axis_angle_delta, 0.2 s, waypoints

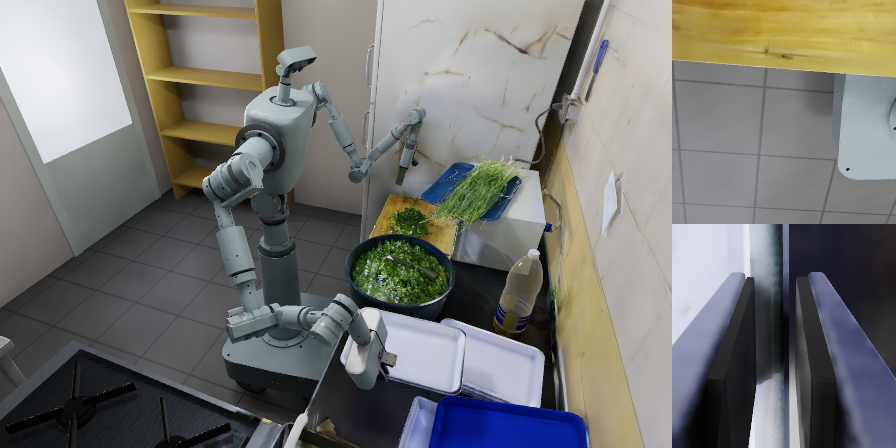R 492 -639 177, 26 22 -94, -9 -96 -26, 10. L 428 412 175, -18 -1 -98, -1 -100 1, 88. Base. Head -17 49. Camera 526 -1263 1045, -19 80 -56, 97 23 0

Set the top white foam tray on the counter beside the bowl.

right position: -4.4 -0.7 -1.8; rotation: 0.07 0.63 0.78 0.6; gripper: 0.6
left position: 0.0 0.0 0.0; rotation: -0.31 0.26 -0.91 0.1
base: 0.0 0.0 0.0
